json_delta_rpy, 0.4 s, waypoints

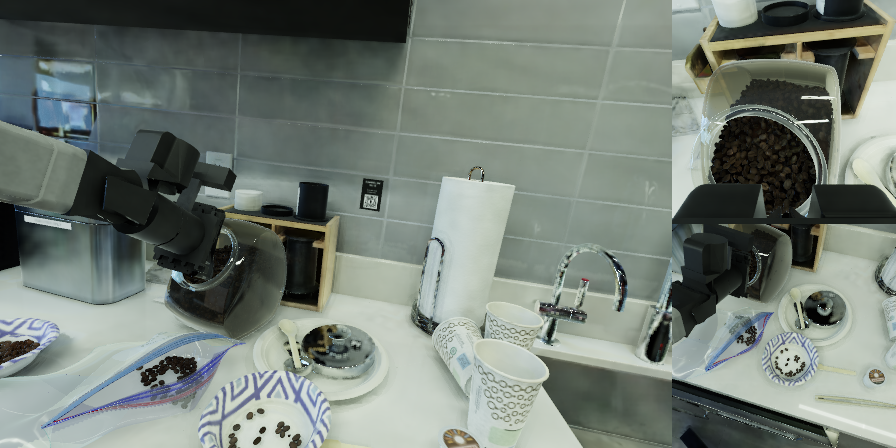R 521 165 134, 82 33 -47, 34 -94 -7, 6. Camera 200 -265 342, 84 51 -20, 54 -84 11

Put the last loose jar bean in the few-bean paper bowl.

{"arm": {"position": {"x": -43.5, "y": -152.5, "z": -25.7}, "rotation": {"roll": -7.2, "pitch": 4.0, "yaw": 0.4}, "grip": 0.06}}
